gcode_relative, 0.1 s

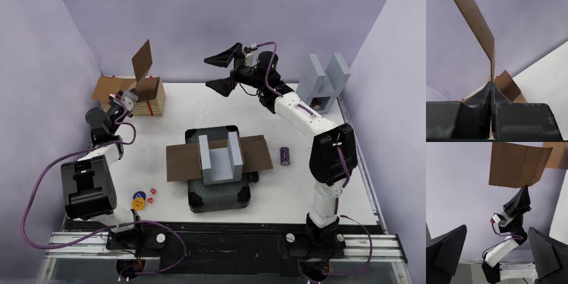R 434 46 371, 44 90 0, 0 0 -100, 91. L 443 318 280, 88 -43 18, -29 -82 -49, 2. Camera -203 21 949, 54 2 -84, 0 -100 -2

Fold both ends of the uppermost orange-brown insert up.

T1 G91 G1 X3.1 Y6.0 Z-2.1 A0.0 B0.0 C-0.3 S91.4
T2 G91 G1 X-0.1 Y-7.1 Z3.9 A-7.4 B1.6 C-1.0 S0.0
